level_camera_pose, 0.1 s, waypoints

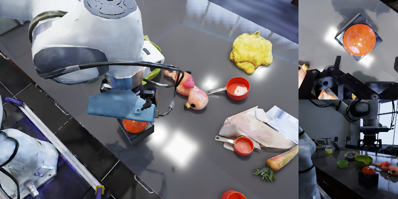R -56 514 237, 0 100 0, -99 0 16, 87. Camera 723, -1 89 45, 100 1 0
R486628309500600500401500516087

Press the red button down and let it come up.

done
